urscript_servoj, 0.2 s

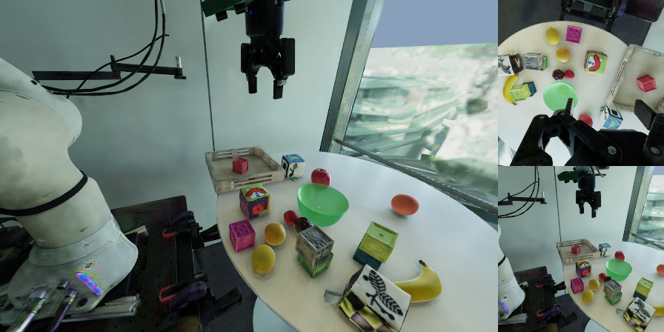R joints 5 -29 -2 -134 1 110 -9, 419 34 373, 7 3 -100, -23 97 1, 88. Camera 225 -362 428, 33 81 -48, 93 -36 2
servoj([0.0902, -0.5045, -0.0285, -2.3473, 0.0155, 1.9167, -0.1648])
rq_move(0)

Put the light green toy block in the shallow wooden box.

servoj([0.0555, -0.3022, -0.1315, -2.2609, -0.0188, 2.0132, -0.3505])
